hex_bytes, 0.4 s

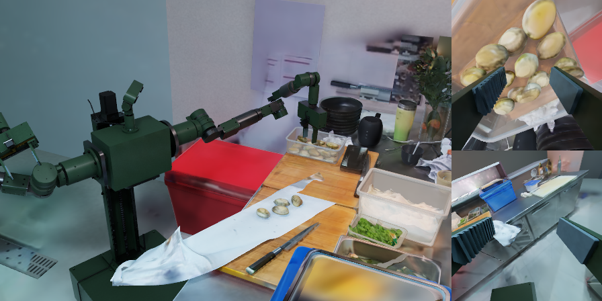R -631 741 1265, 58 38 -72, -82 28 -50, 86. L 381 955 1905, 0 100 0, -46 0 89, 59. Base. Head 48 29. Camera 1067, 0 47 88, 100 0 0

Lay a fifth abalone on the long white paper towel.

80080080080080080000F7FC8059A0802800856510800800800800800
